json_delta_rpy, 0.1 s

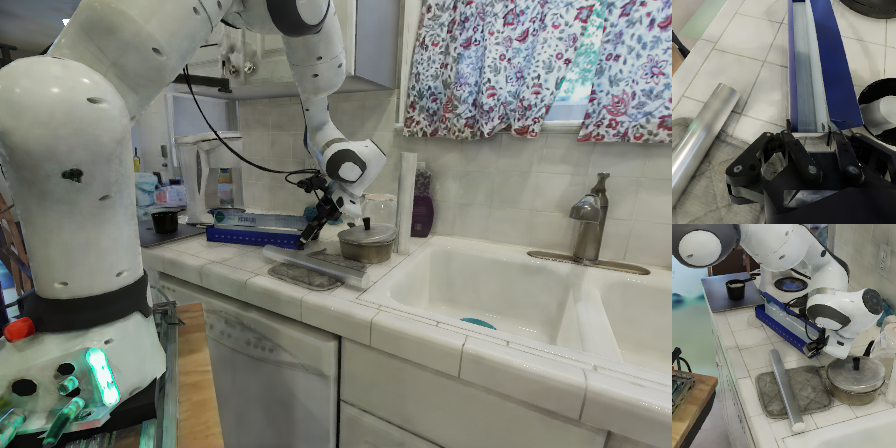R 410 -422 20, 39 46 -80, 77 -64 1, 45. Camera -483 -111 306, 88 -41 -24, -42 -91 2

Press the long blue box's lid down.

{"arm": {"grip": 0.13}}
